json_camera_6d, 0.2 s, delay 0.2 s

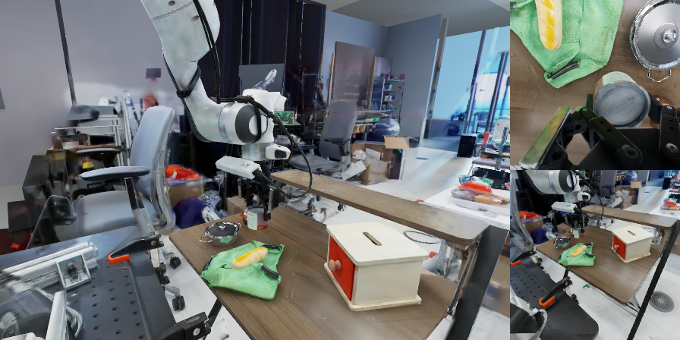R 9 129 749, 1 97 25, -70 -17 69, 64. Camera 387, 0 -97 -24
{"arm": {"position": [0.009, 0.129, 0.749], "rotation": [-0.711, 0.182, -0.679, -0.703, -0.174, 0.689], "gripper": 0.064}}

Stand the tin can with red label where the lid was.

{"arm": {"position": [0.008, 0.121, 0.750], "rotation": [-0.711, 0.174, -0.681, -0.703, -0.184, 0.687], "gripper": 0.024}}
